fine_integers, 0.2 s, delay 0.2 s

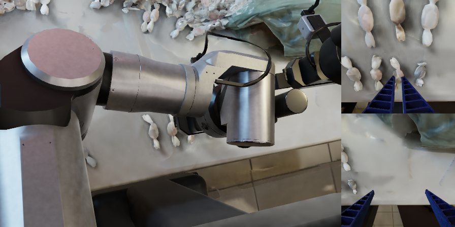R 239 -259 101, 0 0 -100, 1 -100 0, 103. L 189 -52 21, 0 0 -100, 1 -100 0, 15. Camera 177 173 718, 6 -25 -97, -17 -96 24
23947,-25870,10104,31393,162,30,10283,18916,-5247,2104,31409,207,-63,1452

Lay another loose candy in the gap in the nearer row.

23936,-25870,10110,31387,183,45,10308,18813,-5270,1450,31429,205,-25,2932
